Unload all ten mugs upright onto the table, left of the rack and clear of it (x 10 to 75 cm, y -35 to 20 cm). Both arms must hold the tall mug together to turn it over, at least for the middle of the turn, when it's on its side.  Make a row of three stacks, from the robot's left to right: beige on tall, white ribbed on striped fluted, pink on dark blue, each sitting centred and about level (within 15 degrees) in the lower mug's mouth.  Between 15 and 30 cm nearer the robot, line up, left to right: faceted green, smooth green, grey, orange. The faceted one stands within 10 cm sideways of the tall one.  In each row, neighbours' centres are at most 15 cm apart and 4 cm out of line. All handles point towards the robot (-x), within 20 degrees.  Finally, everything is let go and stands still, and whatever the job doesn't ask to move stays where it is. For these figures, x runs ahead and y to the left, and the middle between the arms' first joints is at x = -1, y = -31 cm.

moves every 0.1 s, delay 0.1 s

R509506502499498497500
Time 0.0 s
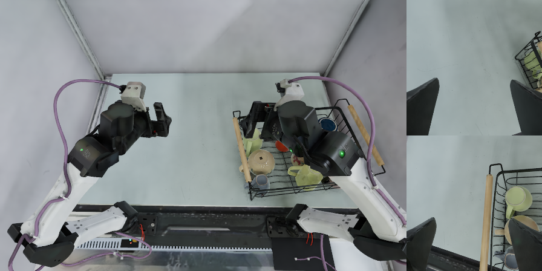C559 R534649359469549582594528519085 L461655367531543585595480476085

R517513504497495494500
R528521506496492490500
R534524506495489488500
R526521502496487489500
R523522501496484489500
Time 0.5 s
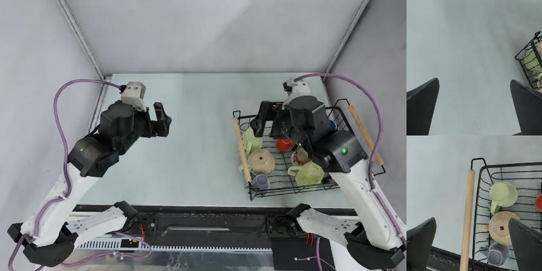C559 R543656362472556578596522518085 L461655367531543585595480476085

R523524501496482489500
R525524502496484489500
R527525501497483489500
R524525501497481489500
R524525502497482490500
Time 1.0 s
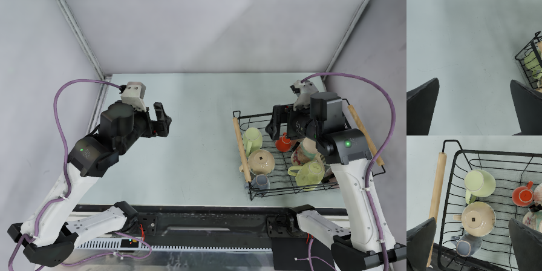C559 R556665364471564571595513527085 L461655367531543585595480476085

R525526503497482491500
R525526502497482492500
R523523501498483493500
R525524501498483493500
R525525501498482493500
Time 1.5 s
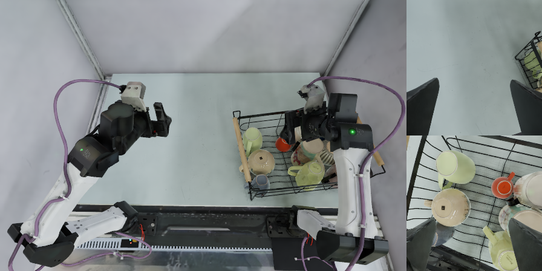C559 R567675365470571563593506536085 L461655367531543585595480476085

R524523501498483494500
R525525501499483495500
R524524500499483495500
R524523499500484496500
R514515499500487498500
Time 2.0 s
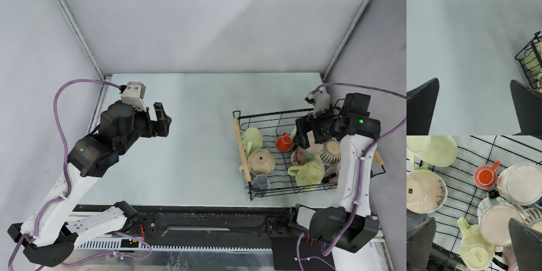C559 R581686366469577556587500549085 L461655367531543585595480476085

R510512498501488499500
R507510497501489500500
R509510497500491500500
R508511497499492501500
R505510498499493501500
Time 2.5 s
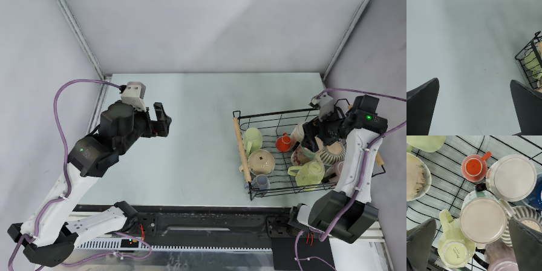C559 R587691366467579552582497557085 L461655367531543585595480476085

R503507497500494502500
R502506497500494502500
R502506497500495503500
R502507497499495503500
R500506497500495503500
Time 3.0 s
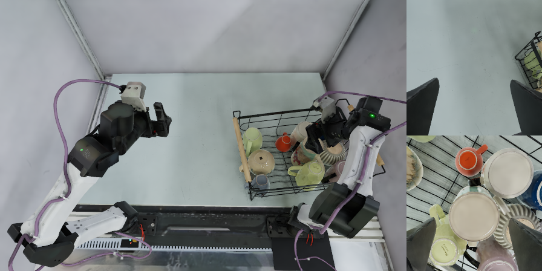C559 R591694366467580550580495560085 L461655367531543585595480476085

R497504497500496504500
R495501497500497504500
R494500497500497504500
R494500497500498504500
R494500497500498504500
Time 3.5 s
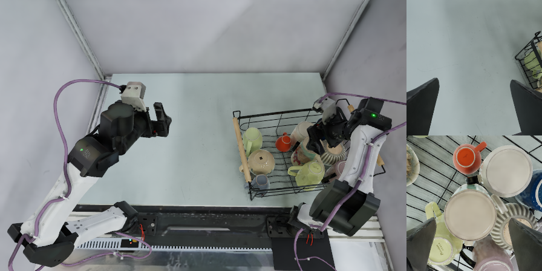C559 R592695366467580550578494562085 L461655367531543585595480476085

R495500498499499504500
R496501498499499503500
R498501499
hold
hold
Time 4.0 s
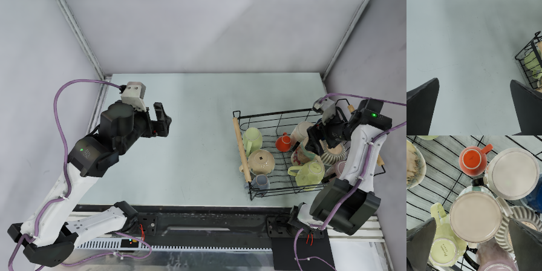C559 R590695365463579548578498563085 L461655367531543585595480476085

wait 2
R503509501
R505518501
R505518502
R506517504
R505514507504500498500
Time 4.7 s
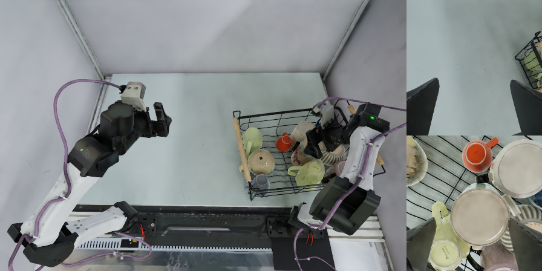C559 R590699363461580546578501563085 L461655367531543585595480476085

R504516505503500498500
R504517503
R504512504502500498500
R504510504502500498500
R503509503502500498500
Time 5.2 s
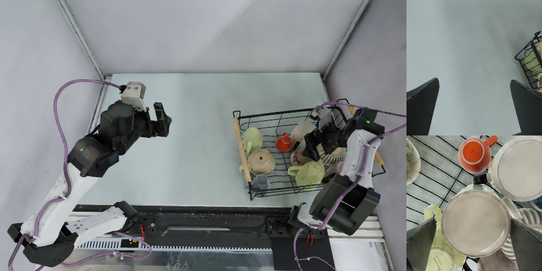C559 R591705364461579547577500563085 L461655367531543585595480476085

R503508503502500498500
R503509503502500498500
R503508503
R503505503
R503502503
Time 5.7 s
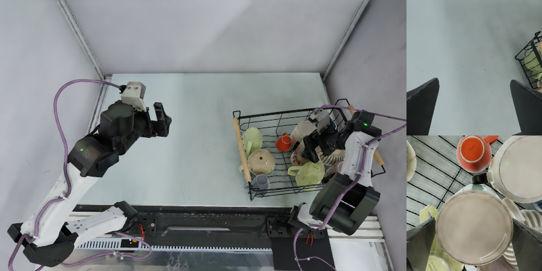C559 R591709364461579547577500563085 L461655367531543585595480476085

R503501503
R503500503
R503500503
R502500503
R502500502
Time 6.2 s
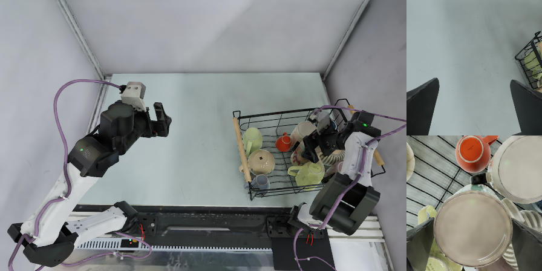C559 R591709365462579548577499563085 L461655367531543585595480476085

hold
hold
hold
hold
hold
R500500499500501500475 L504498502501499496460
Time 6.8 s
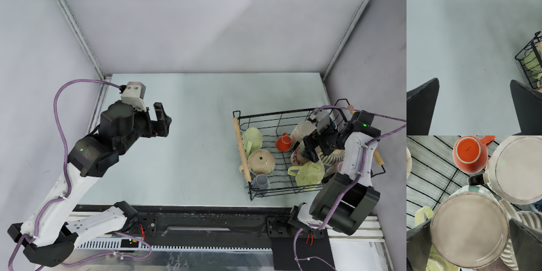C559 R592709365462579549577498563085 L461655367531543585595480476085

R500500499500501500475 L508496504502499491460
R501499500500501499482 L514494508504498484460
R501500500500500499481 L520489512505497478485
R501500500500500499481 L525483515507497473490
L526475515509497469500
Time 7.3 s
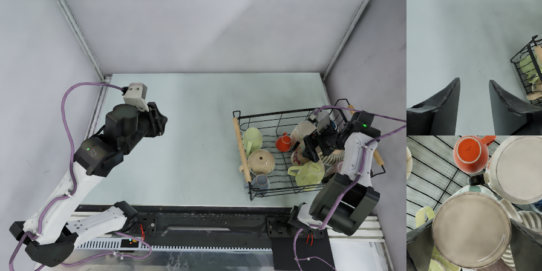C559 R591709365462579549577498563079 L464658369532541586594472479033

R501485501501500500490 L526473515510498467500
R500470503502500500490 L525472514510498466500
R500469503 L519473510509499473500
R500457505503499500490 L517471509509499474500
R498452504503499501490 L516472508509500474500
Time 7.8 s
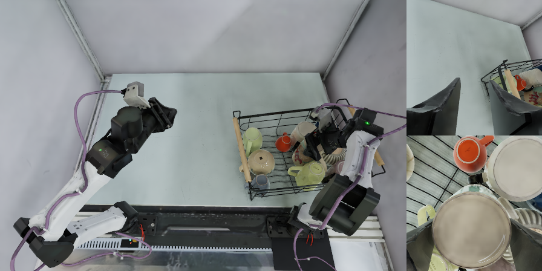C559 R592705365463579549577497563079 L470655374537527589583447481032

R497453504503499501490 L514476507508500476500
R497450503503499501490 L513478506508500475500
R497450502502499502490 L512475506508500473500
R497456503502499502490 L510476505508501476500
R491455503502500504490 L509475504508501475500
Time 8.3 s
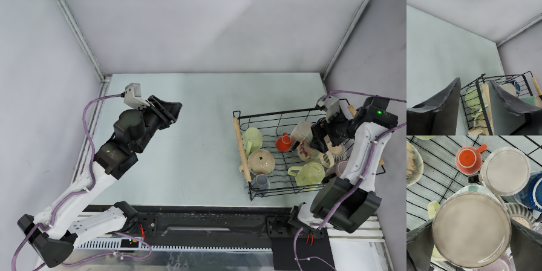C559 R593690366464579549578496563079 L474654378540514591569430480032

R484455502501501506490 L508475504509501473500
R482460501501501506490 L506478503508502476500
R473461502500502509490 L504479502507502477500
R463465501499503512490 L503476501507502477500
R456462501498504514490 L501477501507502477500
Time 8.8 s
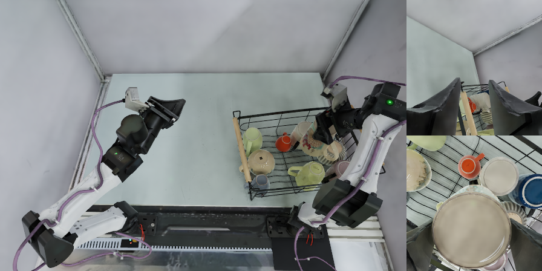C559 R590677366464578551580497560079 L477652379542501591551417477032

R465468502499504512490 L499482501506502482500
R464467502499505513490 L498483500506502482500
R461467502499506514490 L498483500507502481500
R454463503499506516490 L498484499507503479500
R462468503500504513490 L497484499506502483500
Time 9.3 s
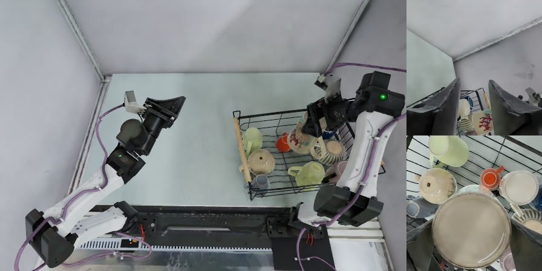C559 R578669366459577549583509556079 L478650380542491590534410475032

R463467502500506514490 L497483497506503482500
R461466502500506514490 L497483496507504481500
R455463502500506516490 L497487495506504479500
R452460502501507516490 L497487493506505478500
R454459503501509517490 L497484490507506477500
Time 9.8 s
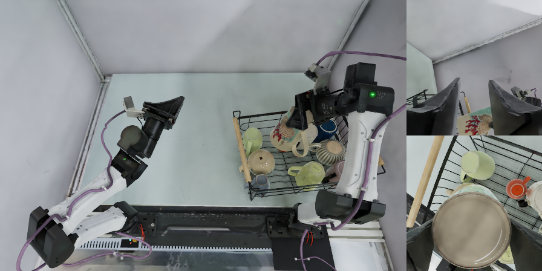C559 R564661366451574547584523550079 L477650379541481589516405472032

R457458505502509516490 L497483489508506477500
R456455505503509516490 L497483486508506477500
R456453506503510517490 L498482484508507477500
R457454506503510517490 L498482483507507478500
R456454507502510518490 L498482481507507478500
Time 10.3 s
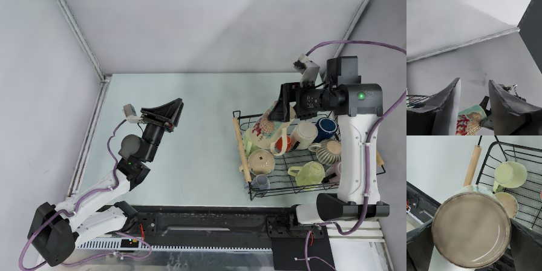C559 R549653365445569547583539540079 L477650377540468586493405468032

R456454509502511518490 L497484481507507478500
R455453510503511519490 L496485481506507478500
R454454511503511520490 L496485481506507478500
R454453512503511520490 L496483479506507478500
R455451513504511520490 L496483480506507479500
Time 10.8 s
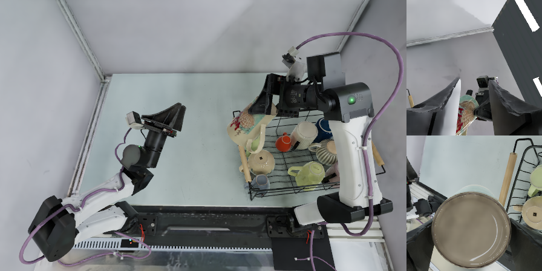C559 R534645364440565547580553528079 L478648371539457581471410466032

R464454514506509518490 L495485484505505483500
R469456514507509517490 L496484487505504485500
R474458512507509516490 L498485489504504487500
R473457511508507516490 L500487490503504489500
R474457510509505515490 L500488491503503491500
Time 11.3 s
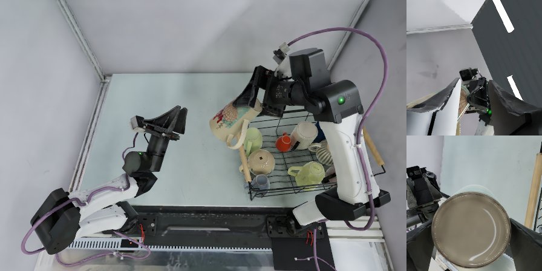C559 R524640364439562549576563516079 L479645367537448577455418466032

R477458511510505515490 L499488492503502492500
R480459511511504514490 L500489493502502493500
R481460510511504513490 L500490494502502493500
R481460510511503513490 L500489494502502494500
R481460510512503513490 L499489495502501494500
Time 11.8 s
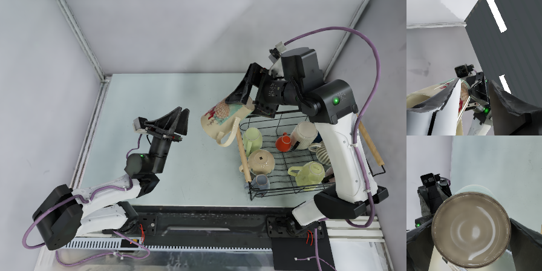C559 R520638365438560551574566511079 L480644365536446576450420466032

R481460509512502513490 L499488495502501494500
R484460509512502513490 L499488495502501494500
R486461509512501512490 L498489496502501495500
R488462510513501511490 L497488497503501495500
R489462509513500511490 L497488497503501496500
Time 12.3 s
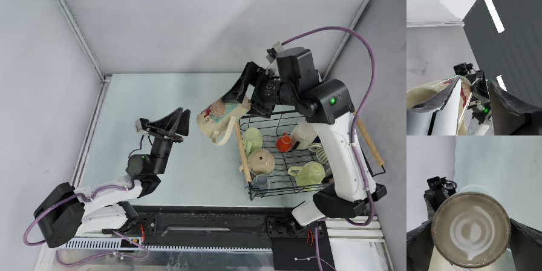C559 R517637365438559552573568508079 L481644364535445576448421467032

R489463508513500511490 L497489497502501496500
R489462508513500511490 L498489497502501497500
R490465507513500510490 L498490497502501497500
R491470507511500509490 L498490498502500497500
R494480508508500506490 L498492498502500498500
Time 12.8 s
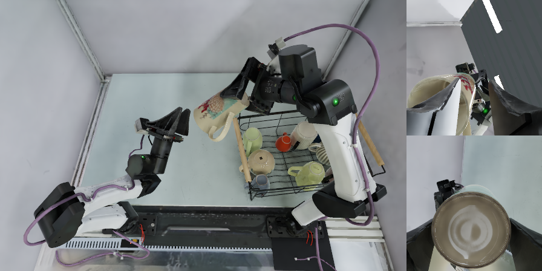C559 R515632366436553555569571512079 L481643364534444575446423467032

R497486506506500504490 L499495498
R498490504505500503490
R499494503503500502490
R500498502
hold
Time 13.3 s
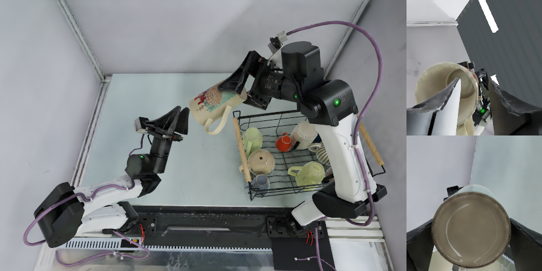C559 R514627367433546558566574517079 L481641364533442574445424466032

R501503499
R501503499
R501503499
R501504499
R500503498
R500503498
R501500497
R501499498
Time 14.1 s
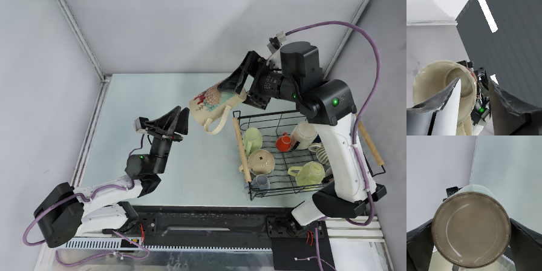C559 R514627368433547558566573516079 L481641364533442574444424466032

R501499497
R500499498
R501498498
hold
hold
hold
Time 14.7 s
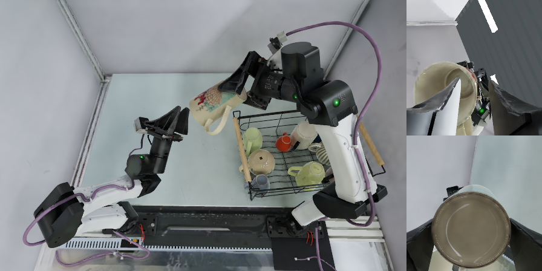C559 R514627367433547558566574517079 L480641364533442574444424466032

hold
L508495499501502500513
L515490498503504500513
L521486498503505500510
L524488499503505501500
L522490498502504501500
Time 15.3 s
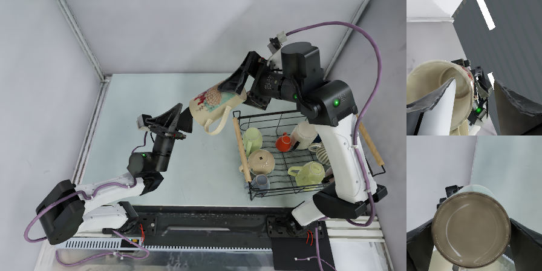C559 R514627367433547558566574517079 L484637363534440572442426466045

L520491498502503501500
L514495499
L508500501
L504503502
L503504502
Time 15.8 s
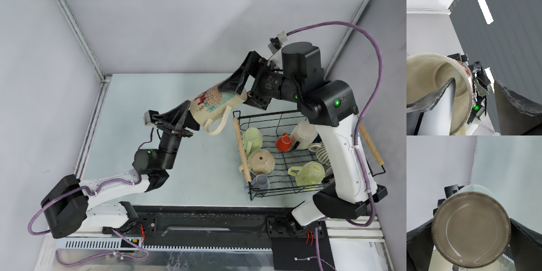C559 R514627367433546558565574517079 L489633362536438570441427466045

L503504502
L503504502
L503504502
L502503502
hold
hold
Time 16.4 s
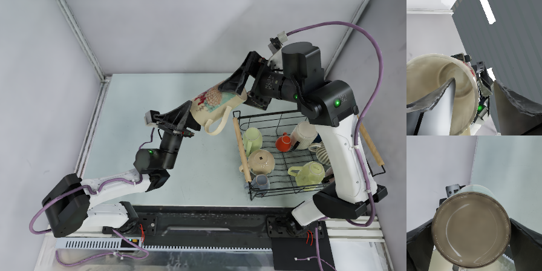C559 R514627367433547558566574517079 L490634363537439570442426467045

hold
hold
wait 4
L501500499500500500460
R500500500 L500500499500500500460
L500500500500500500467
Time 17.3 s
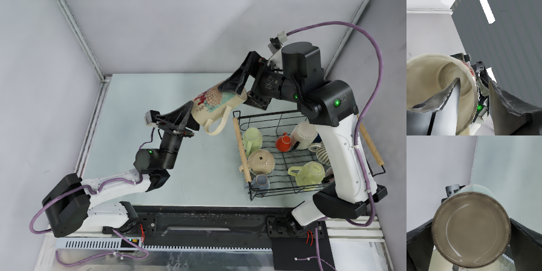C559 R514627367433547557565574516079 L490634363537439570442426466020

R501500500 L499500502499500500492
L500501502499500500493
L501501501499500500493
R503501499501501502490 L502499500499501504493
R505502499501501506490 L502497500499501507493
R506503498501502510490 L504495500499502511493
R507502497501502512490 L505492500499503513493
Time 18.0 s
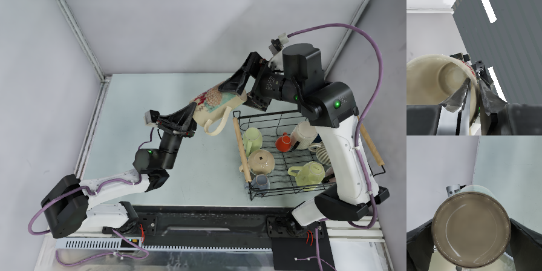C559 R514628366432545557563576515079 L490634362539440570443424467008

R506500497502502514490 L505489500500503515493
R506500498503502514490 L505488500501503516493
R505502498502502516490 L506489500500503517493
R506502498502502517490 L506489500500503518493
R506504497502503518490 L507489500500503519493
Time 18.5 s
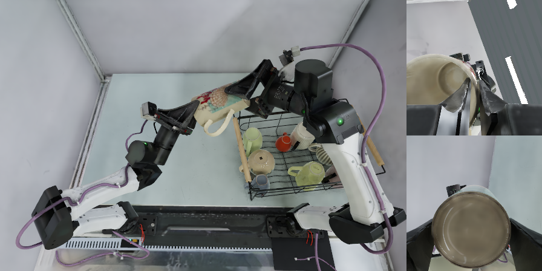C559 R518629365428533561549586513079 L493631362552448568456416469008

R505504497503503519490 L508489500500503520493
R504505497503503520490 L508489499501503521493
R504506498503503521490 L509489499501503522493
R503507498503503522490 L509489500501503524493
R502508498503503523490 L510490500501503525493
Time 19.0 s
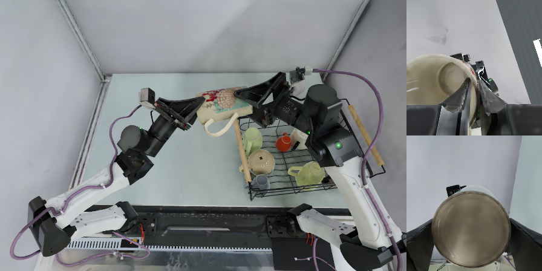C559 R521630362426512566527595513079 L497626361567461563476408469008

R502509498503503524490 L512491499502503525493
R504510499504505524490 L513493499502504525493
R503510499504505523490 L514494499502504525493
R502510499504506523490 L514494498503504525493
R501510499504506522490 L514496498503504524493
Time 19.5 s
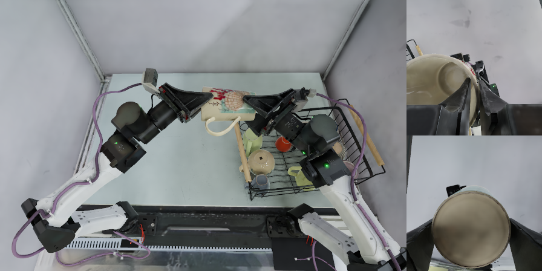C559 R525632360430487570498599516079 L502620360580482558503406465008

R500512499504506522490 L514498497503504524493
R500512499504506521490 L514500498502503523493
R501512499504506520490 L515501497503504522493
R501512499504506518490 L515503496503504520493
R501512499504506517490 L515505497503503519493
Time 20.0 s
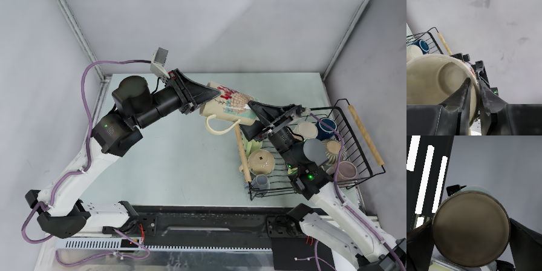C559 R526633358442464573472593523079 L507616358586502552526413459008

R501512499504506516490 L514506497502503518493
R502509498504505515490 L513506498502502517493
R501509499503504511490 L509509500501501513493
R501509499502504509490 L509510499500500512493
R501510499501504509490 L510511499500500512493
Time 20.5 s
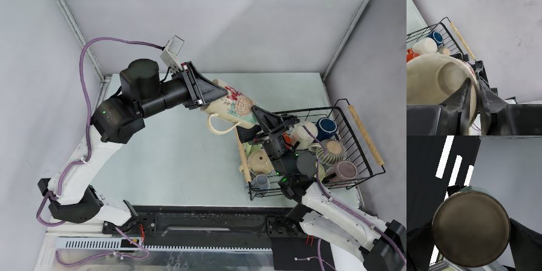C559 R526634357453451573457585530079 L511614356587514548539421453008

R501511500500504507490 L510510499499500510493
R502512501500504508490 L512511500499501511493
R501512501500504508490 L512512500499501512493
R501511500500504506490 L511511500499501510493
R501511500500503503490 L508513500498500507493
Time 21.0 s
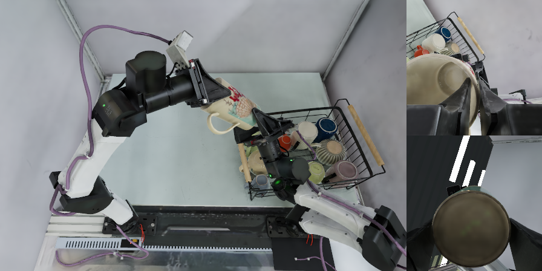C559 R526635357461443573448579533079 L514614356586523547547428449008

R501510500 L506513500498500504493
R500510501 L506512500498499504493
R500509501 L505512501497499503493
R500509501 L505512501497499503493
R500508501 L504512501497499503493
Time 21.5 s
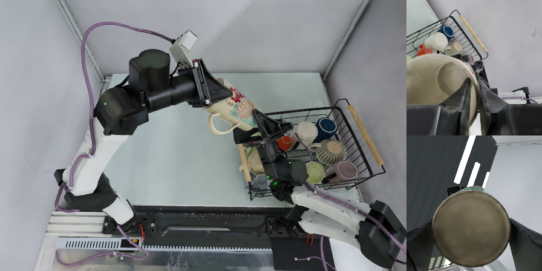C559 R526636356463442572446577535079 L514614355585524546548430448008

R499508502 L503511502497499503493
R499506502 L503509502497499502493
R498505502 L502508502497499502493
R498504502 L501507501497499502493
R497504502 L501507501497499502493
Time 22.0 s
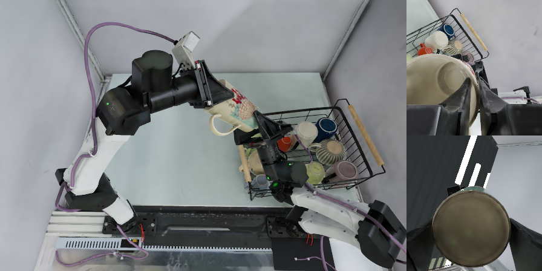C559 R527637356464441573446576535079 L515615355585525546549430448008

R497504502 L501507501497499502493
R497503502 L501506501
R497503502 L500506501
R497503501 L500506500
R497502501 L500506500
R498502501500500498514 L500504500498500501493
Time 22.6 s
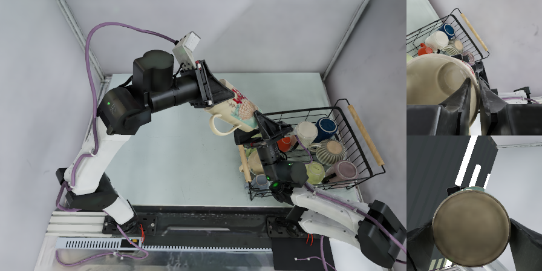C559 R527637356465442573445576534079 L515615355585525546549430448008

R498501500500500499506 L500502499499500501493
R499500499500500499505 L500501499500500500493
R504494497500498505500 L498489497504501497493
R518496491501496509500 L494478496507501494493
R531501487502496512500 L491471496509501493493
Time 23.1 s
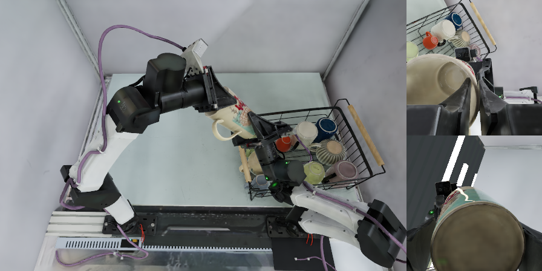C559 R525641358461446575454582535085 L518623356582535545554429455008

R540511485501496510500 L487468498509501493493
R546519488500498509500 L482463502511501493493
R545522492498499508500 L476456506513499492493
R537526497496500501500 L463457515515496493493
R528531502493500494500 L452461522517494495493
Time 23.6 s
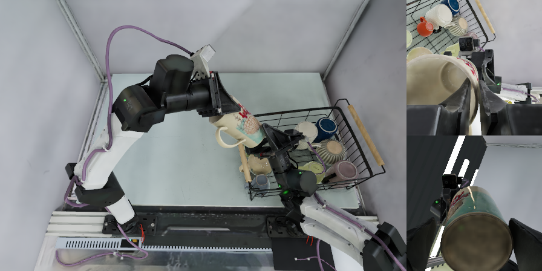C559 R536647353460444573457581539085 L520626353584540537554428457008

R516531507491499487500 L446471529519493498493
R505532510488497484500 L443475530520493501493
R491538515484494485500 L459464515521498495493
R487540520480495482500 L465459509522501493493
R491532516483497482500 L468460509523502493493
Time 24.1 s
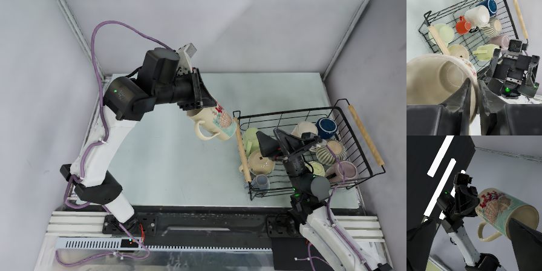C559 R544652352457450575472587541085 L505637365571555545570437466007

R496521512487499486500 L472455508523503491493
R499521512487500485500 L470459513524502492493
R499525512485500483500 L471463514524503493493
R501522512486500487500 L477461511523504492493
R502522510486501486500 L476460515525503493493
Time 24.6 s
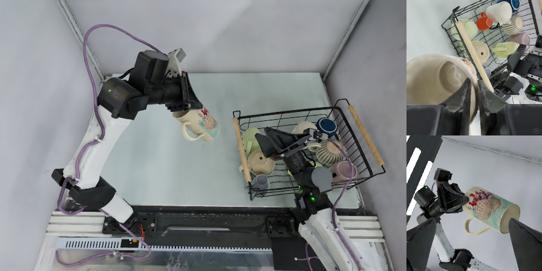C559 R542657355448466579492593535085 L495644369565561545576443468007

R502525509485501484500 L476461517526503493493
R503522508487501487500 L480460514526504493493
R506521508487502486500 L477462518526503494493
R507525508485501484500 L478462521527504494493
R506522508486501487500 L482460519527504493493
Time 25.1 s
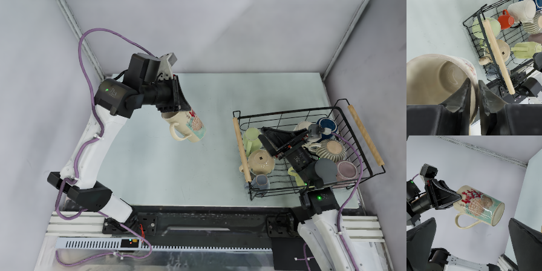C559 R542661357444484582515594529085 L485653374558567546582450471007

R508523507485502486500 L479464521527503495493
R509528506484501484500 L479465523528504496493
R509525505485502488500 L483460521528504495493
R512524505486502486500 L479463524528504497493
R512527503485502485500 L479466526528504498493
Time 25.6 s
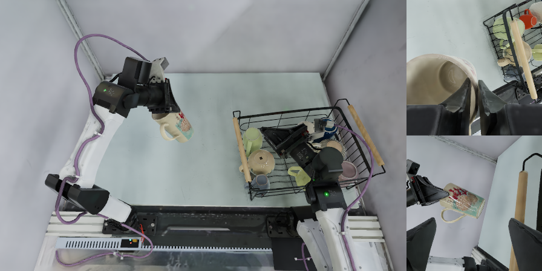C559 R545664359444500583535591523085 L477661378552571547585455473007

R512523502486502488500 L483464523528504497493
R514523501486502486500 L479468525528504498493
R516527500485502485500 L478469527528504500493
R514523500486502488500 L481464526528504498493
R517524499486502487500 L478467528528504500493
